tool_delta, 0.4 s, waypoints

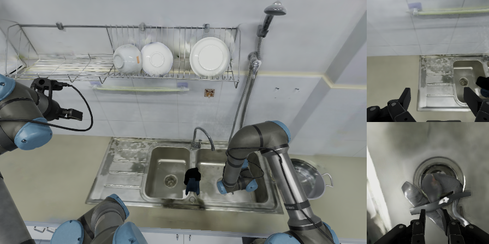R 355 1306 559, 0 100 0, 26 0 97, 31. L -450 537 503, 0 86 51, 100 3 -4, 88. Camera 1162, 0 75 67, 100 0 0

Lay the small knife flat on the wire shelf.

R508529500500500414514
